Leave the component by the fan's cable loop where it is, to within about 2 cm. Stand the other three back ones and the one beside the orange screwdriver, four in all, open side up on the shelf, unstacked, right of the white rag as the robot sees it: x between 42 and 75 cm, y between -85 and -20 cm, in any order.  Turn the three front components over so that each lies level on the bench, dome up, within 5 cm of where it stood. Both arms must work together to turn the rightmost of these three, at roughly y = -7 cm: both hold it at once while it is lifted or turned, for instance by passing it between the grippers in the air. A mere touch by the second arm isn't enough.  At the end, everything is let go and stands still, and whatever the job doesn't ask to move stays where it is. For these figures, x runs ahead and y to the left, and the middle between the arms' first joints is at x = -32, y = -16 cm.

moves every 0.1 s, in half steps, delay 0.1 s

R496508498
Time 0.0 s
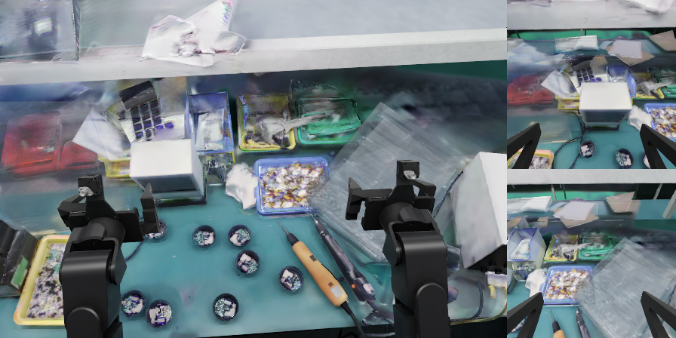C557 R555648341496539592600500505099e572671232 L438644334494534594600501506099e433672225

R492512493
R481536485496502500493
R472554476492504499493
R452578467488504503500
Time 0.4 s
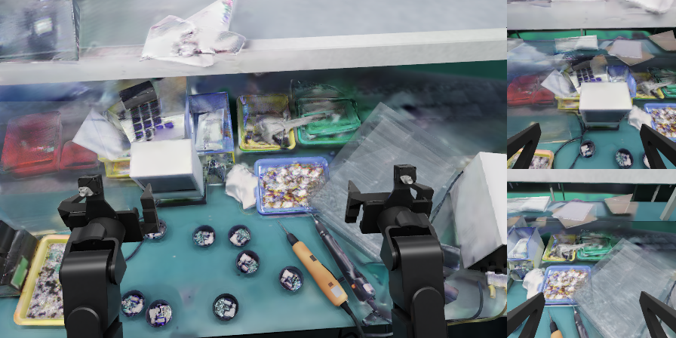C557 R554651340497538592600498504094e571672229 L438644334494534594600501506099e433672225

R445590460490506503500
R435608454486506505500
R429620447484504505500e456498435
R427620447484504503500e466496444
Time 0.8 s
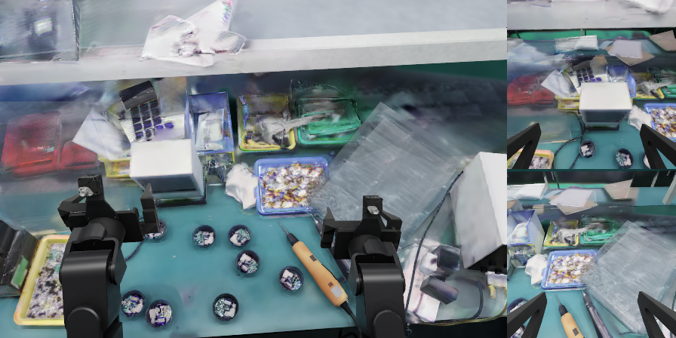C557 R544667332501543590600500499092e561673218 L438644334494534594600501506099e433672225

R429622445482504501500
R425620447484506503500
R425620445484506503500e466494470
R431616447484504503500e485496485
